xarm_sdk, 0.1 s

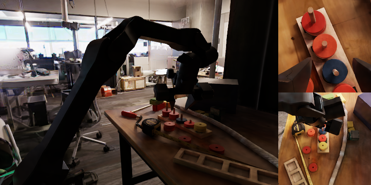R 472 98 64, 20 41 -89, 89 -45 -1, 48. Camera 26 -325 249, 54 82 -21, 83 -55 -2
arm.set_servo_cartesian([471.5, 98.1, 63.8, -179.4, -27.3, 62.9])
arm.set_gripper_position(471)

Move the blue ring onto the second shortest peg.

arm.set_servo_cartesian([470.6, 82.5, 53.1, -179.3, -27.2, 63.2])
arm.set_gripper_position(475)
